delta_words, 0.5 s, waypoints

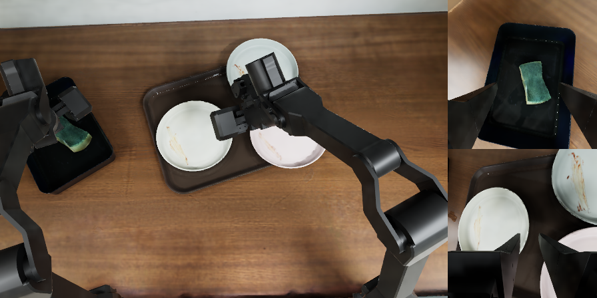R 17 719 349, -44 84 32, 86 29 42, 25. L -401 682 316, -39 86 33, 72 7 69, 86. Camera 791, -2 93 36, 100 2 0

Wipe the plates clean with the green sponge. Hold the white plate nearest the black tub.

R left 18 down 37 away 18 tipnear 1 cw 1 open 1 L right 17 down 73 away 10 ccw 12 close 20
